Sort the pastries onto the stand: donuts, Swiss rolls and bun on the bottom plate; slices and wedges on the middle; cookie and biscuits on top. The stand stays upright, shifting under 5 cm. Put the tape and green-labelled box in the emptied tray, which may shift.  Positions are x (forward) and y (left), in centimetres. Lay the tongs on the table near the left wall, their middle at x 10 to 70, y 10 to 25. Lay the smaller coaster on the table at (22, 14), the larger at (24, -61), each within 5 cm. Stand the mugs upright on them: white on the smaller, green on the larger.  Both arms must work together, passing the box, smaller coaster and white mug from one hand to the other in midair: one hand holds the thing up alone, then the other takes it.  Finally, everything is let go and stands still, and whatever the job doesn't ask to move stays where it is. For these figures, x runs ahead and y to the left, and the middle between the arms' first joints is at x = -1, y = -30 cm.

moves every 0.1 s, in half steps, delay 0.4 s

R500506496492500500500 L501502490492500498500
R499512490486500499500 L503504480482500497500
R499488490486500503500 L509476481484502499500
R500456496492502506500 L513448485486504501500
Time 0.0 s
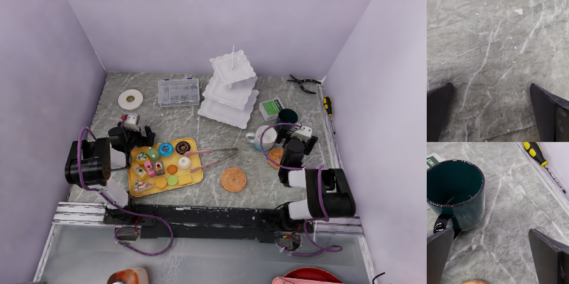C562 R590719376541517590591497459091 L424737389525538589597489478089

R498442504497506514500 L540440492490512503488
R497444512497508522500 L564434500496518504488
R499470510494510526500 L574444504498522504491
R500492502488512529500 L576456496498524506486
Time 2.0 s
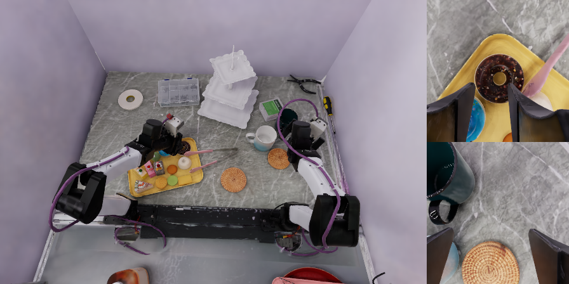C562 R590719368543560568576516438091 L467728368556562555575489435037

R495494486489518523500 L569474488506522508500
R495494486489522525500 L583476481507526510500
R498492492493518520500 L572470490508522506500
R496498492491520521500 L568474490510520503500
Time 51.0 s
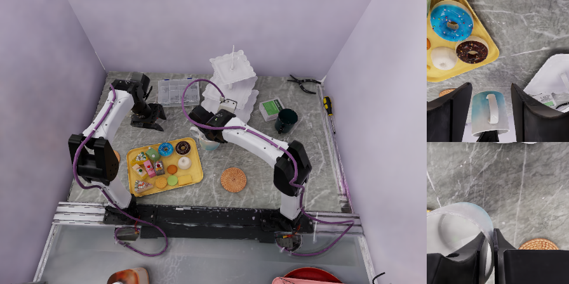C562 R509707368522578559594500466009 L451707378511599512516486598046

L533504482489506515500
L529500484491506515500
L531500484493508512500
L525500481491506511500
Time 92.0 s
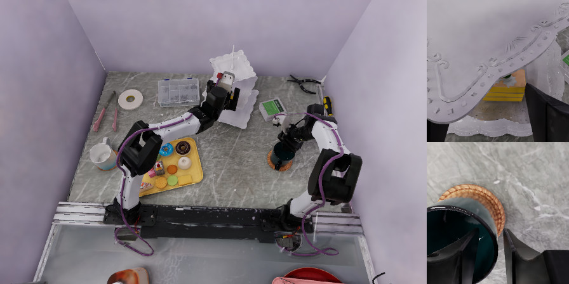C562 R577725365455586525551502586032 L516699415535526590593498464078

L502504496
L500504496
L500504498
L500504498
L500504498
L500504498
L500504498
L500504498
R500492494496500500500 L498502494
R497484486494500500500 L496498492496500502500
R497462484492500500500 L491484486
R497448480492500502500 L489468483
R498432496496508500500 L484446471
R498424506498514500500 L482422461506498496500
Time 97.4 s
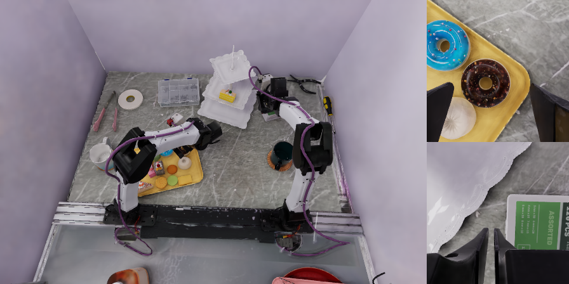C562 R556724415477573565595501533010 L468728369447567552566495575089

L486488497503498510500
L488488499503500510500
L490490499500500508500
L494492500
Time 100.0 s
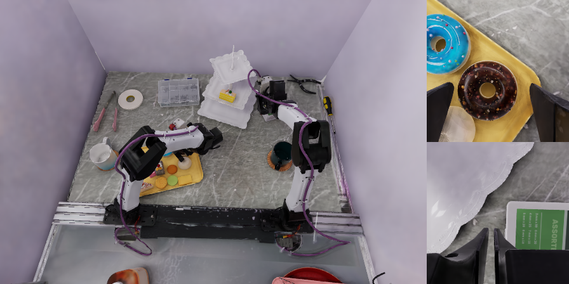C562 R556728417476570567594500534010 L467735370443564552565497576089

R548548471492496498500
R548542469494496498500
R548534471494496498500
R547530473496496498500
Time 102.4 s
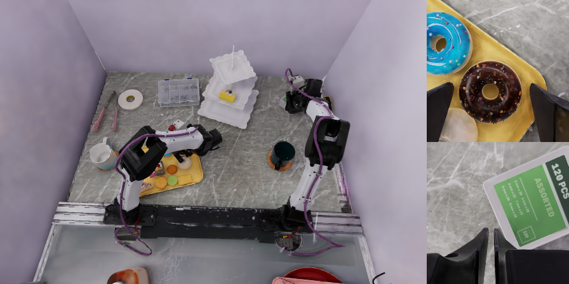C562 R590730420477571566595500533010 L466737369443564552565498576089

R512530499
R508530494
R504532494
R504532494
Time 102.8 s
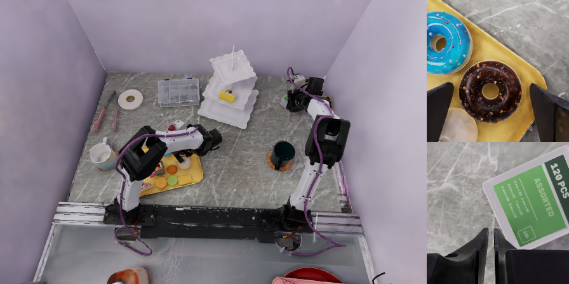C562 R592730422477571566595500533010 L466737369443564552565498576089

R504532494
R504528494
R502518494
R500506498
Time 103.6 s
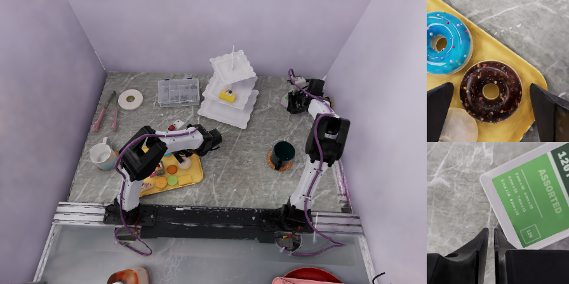C562 R593734421476573564594502533010 L466737369443564551565498576089

R491486482498502500500 L500500500500500500476
R488476473496502500500
R490448461494508500500
R491422448494512500500
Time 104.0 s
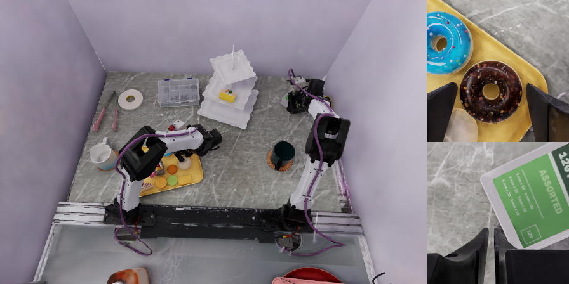C562 R593734421476573564594502533010 L466737369443564551565498576060

R493424456496512498500 L502500500500500500506
R497420448496518498500 L498492498
R496432434494522498500 L494484494498500504500
R495442420488524499500 L492478492
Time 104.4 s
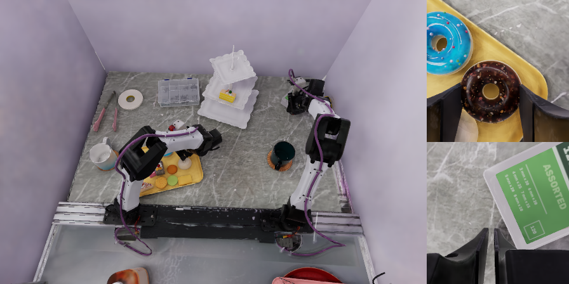C562 R592732418475574562594504533010 L466737369443564551565498576060

R493442408490526499500 L496466496
R493438408492528498500 L502454502
R490446400492528498500 L506446506
R491462420492524498500 L513450509504500496500
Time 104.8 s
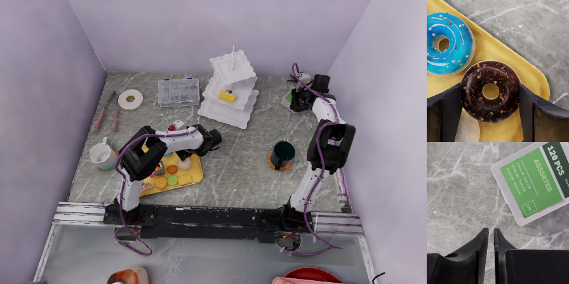C562 R592720412480574564596503528010 L465736368441564550565501576060

R489470418492524498500 L515456513506500494500
R489476412490524499500 L515462513508500494500
R486478399488526501500 L517466513508500492500
R487476415492522498500 L517468513508500492500
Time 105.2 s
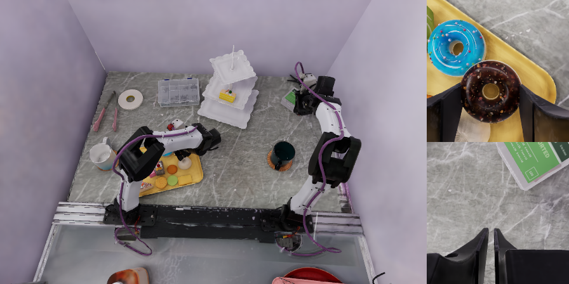C562 R592710401486575565598502518010 L464732367440563549565503576060

R487478415494522498500 L519470515508500492500
R487486409492524498500 L517476513508500492500
R486496399490526499500 L517480513506500494500
R489496412492522498500 L515480511506500494500
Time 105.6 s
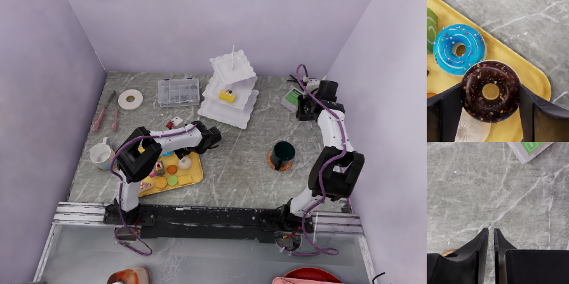C562 R591705390492576564600502509010 L464730367441563550565502576060

R489498422494520498500 L515480511506500494500
R492504432494518498500 L513484511506500494500
R492512434494516498500 L508490508
R493512440494514498500 L504494504
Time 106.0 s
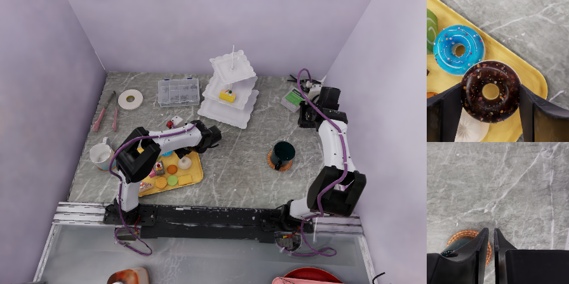C562 R589701378498577564600502501010 L464728367441563550565501576060

R493510448496514498500
R494510458496512498500
R494514466494510498500
R494516470494510500500
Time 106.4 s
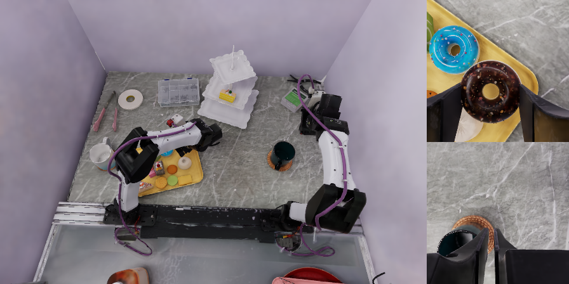C562 R588699371501576564600502496010 L466726369443564551565498576060

R494516468496508500500
R494514466498508498500
R494510464498508498500
R496508472498508498500
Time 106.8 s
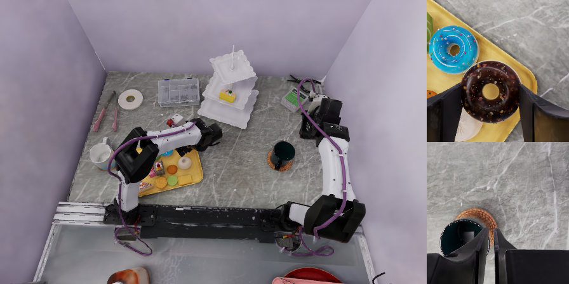C562 R588698367502576565600502494010 L466726369443564551565498576060

R497514478496508498500
R497518482494506498500
R497520482494506498500
R497518484496506498500
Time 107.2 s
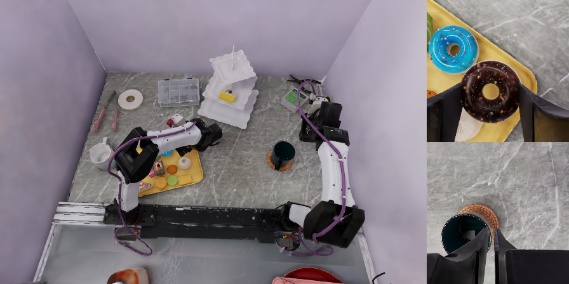C562 R587698365503575566600502493010 L466726369443564551565498576060

R497518486496506498500
R499512488496506498500
R502504496
hold
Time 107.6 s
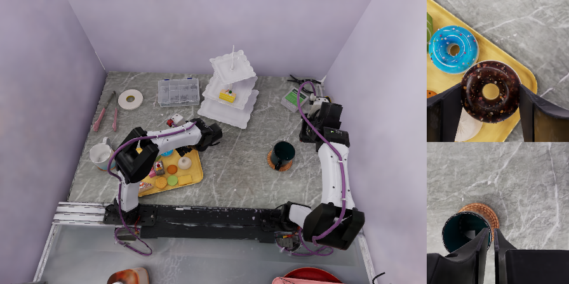C562 R587698364503576565600502493010 L466726369443564551565498576060

hold
hold
hold
hold
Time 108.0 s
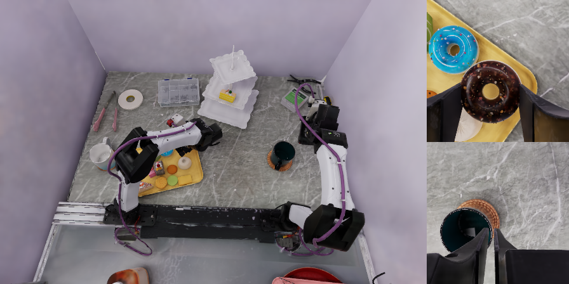C562 R587700362506577564600501490010 L466726369443564551565498576060

L510498507498510500500
L521494515494518500500
L538480530492532498500
L553468543490542495500
L562454559491548488500
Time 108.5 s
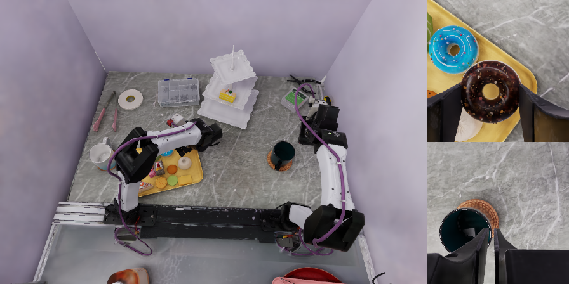C562 R587700362506577564599501490010 L466726369443564551566498575060

L566446568493552482500
L562452571497554478500
L562462569499556476500
L562486559501556476500
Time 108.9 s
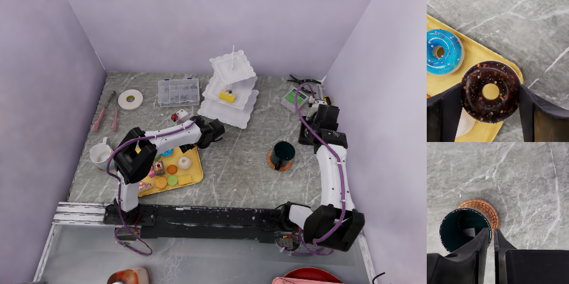C562 R587700362506577564599501490010 L472722374453567558577499564060

L559508553501558476500
L552526541503558480500
L548536533505560482500
L546526533511560483500
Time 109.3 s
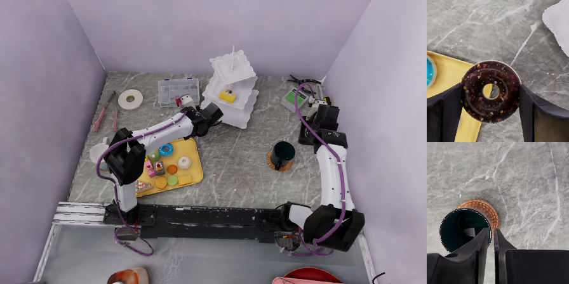C562 R587700362506577564599501490010 L479714384474571565588490546060

L548512535517560483500
L544498537523560483500
L542492536527558482500
L538486532531558486500
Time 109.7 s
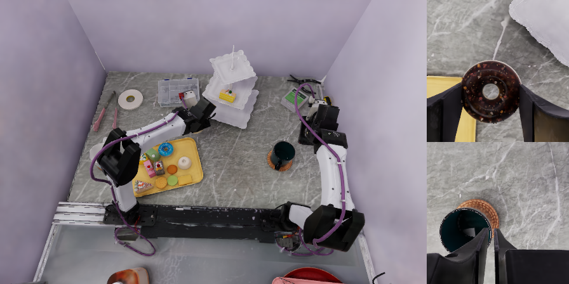C562 R587700362506577564599501490010 L483719388496573568596484523060

L536482530535556486500
L534474528539556490500
L530470526543554489500
L525462525548552491500
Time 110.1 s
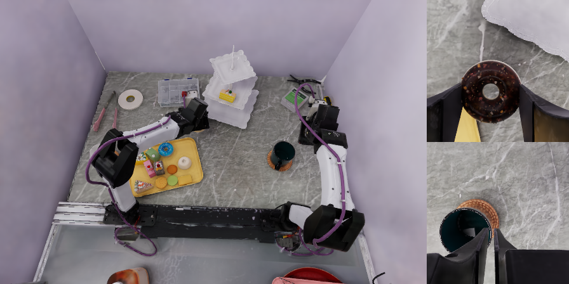C562 R587700362506577564599501490010 L486721392516569571598478499060

L523458523550550491500
L523452521552550493500
L523446521556548493500
L520454527558548495500
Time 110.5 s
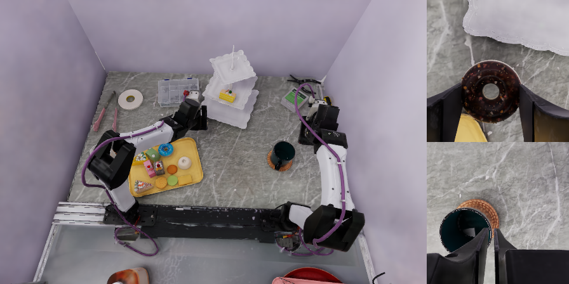C562 R587700362506577564599501490010 L488720394534558574594478474060

L516462533560548497500
L509486546552540499500
L503514552544534501500
L511544551528526504500
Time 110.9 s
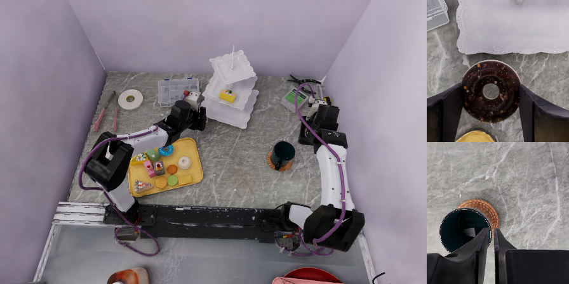C562 R587700362506577564599501490010 L488717396549544575587484453060

L519556547516520505500
L537536548512516501500
L554504559516514497500
L558486565518512493500
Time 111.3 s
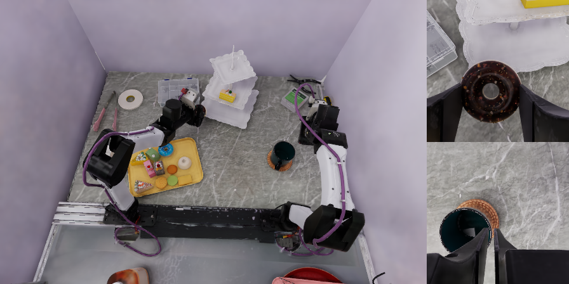C562 R587700362506577564599501490010 L487716404558531575580495441060

L559490557516510493500
L551510543512510493500
L546524531510510495500
L539534522510508495500
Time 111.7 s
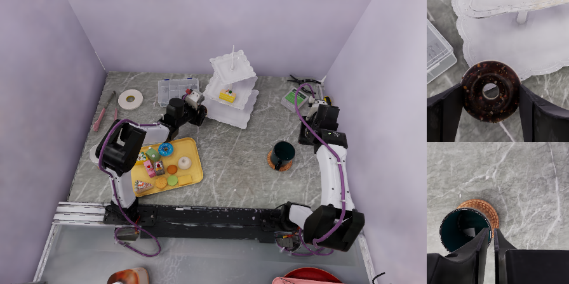C562 R587700362506577564599501490010 L490721412559532574579498438060

L533534516510508495500
L529524512510508495500
L527516512510508495500
L525510513512506495500
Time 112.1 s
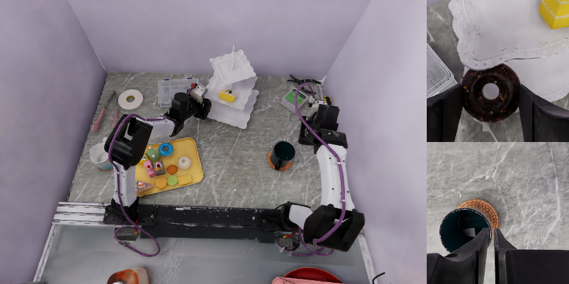C562 R587700362506577564599501490010 L495723418560530574578498437060

L525512513512506493500
L525518509510506495500
L523520509508508496500
L523518509508508496500
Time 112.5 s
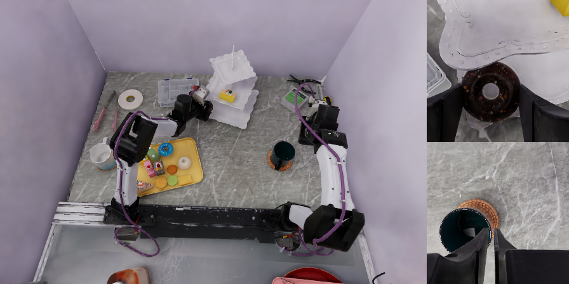C562 R587700362506577564599501490010 L496727419560530574578498437060

L522510507510508495500
L520506507510506495500
L518504505510506495500
L518504505508506496500
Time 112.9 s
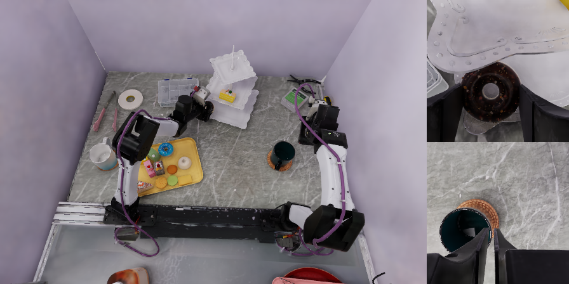C562 R587700362506577564599501490010 L496729419560531573578498437060

L518504503508506496523
L518504503508506496523
L516506503508506496518
L514500501506506498500
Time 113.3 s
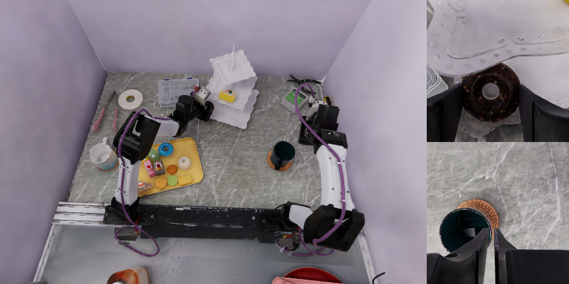C562 R587700362506577564599501490010 L497729420561530574578498437060

L510492501506504498500
L506488502504504498500
L502492500
hold
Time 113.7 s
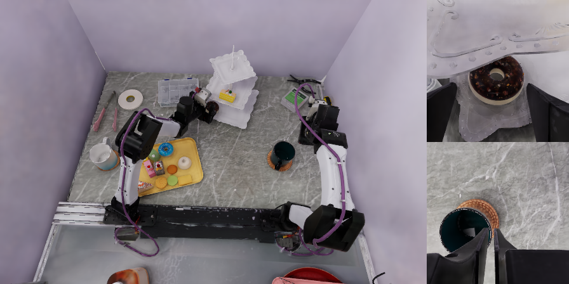C562 R587700362506577564599501490010 L498732420562529573577498436082

hold
hold
L496500500
L496500500
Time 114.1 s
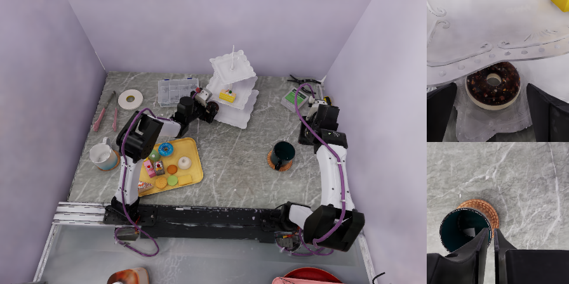C562 R587700362506577564599501490010 L499730420564526573575499434082

hold
R486500501502494502500 L494496496
R472500504504488504500 L494494492496498502500
R444504505504476508500 L489476487
R420502511507466512500 L487458481
R433494512509472510500 L485454483
R427490518511468509511 L478444473502500500500
R423490522513466509511 L472452466502500498500
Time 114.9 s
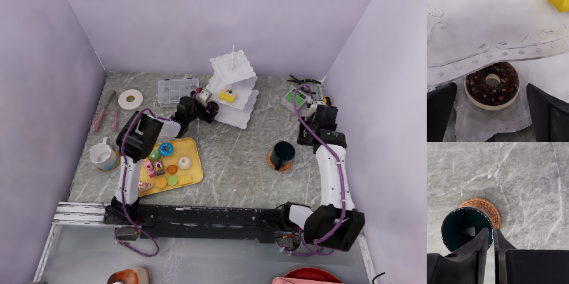C562 R584701362503578563600501493010 L499730420564527572575499434082

R423490522511466509508 L470472460500500500500
R415494525511462509509 L457482450
R414496529509460510509 L447488443498500502500
R422496531509464510506 L445490445
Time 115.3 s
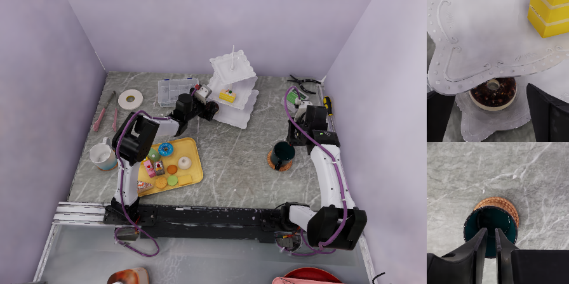C562 R573702363490577563600506508020 L499722418564525573575499434082

R418492531509462510509 L435486458496494502500
R414486533513462511508 L426486466494490504500
R418478533515464511506 L426496470490490507500
R416472531515464511509 L415498483488486509500
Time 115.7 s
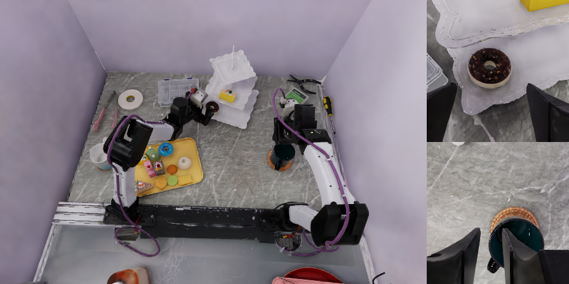C562 R561704365476577560596509526029 L493722410564528571575498434082

R416468531517464511509 L409500493484484509500
R410466531517462513506 L402502498482480509500
R430464528517470511500 L423508492484484509500
R431466524517472511508 L425506490484484509500
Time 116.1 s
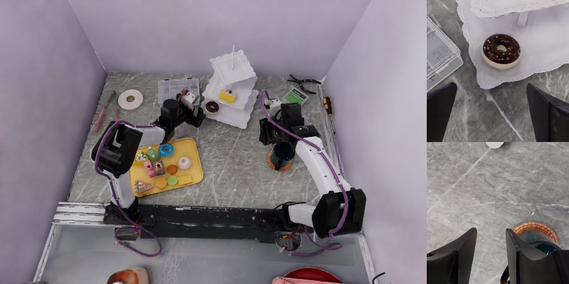C562 R550707366465577554590513541040 L483718408560529574578499437082

R427466522517470513508 L421502489484484509500
R413466521515466513506 L403496492482478509500
R427468520515470513500 L416492495486480507500
R425468516515470513509 L417486491486480507500
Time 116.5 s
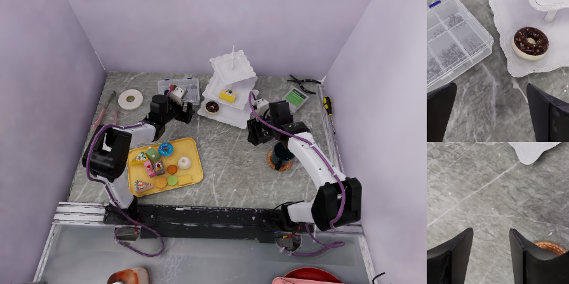C562 R540708367455575549583515554048 L471716411553533578583499444082

R423468513515470515509 L419484487486482507500
R408468509515466515506 L405478487486478507500
R422468511513470513500 L417474493492480504500
R422468511515470515508 L421472489492480504500
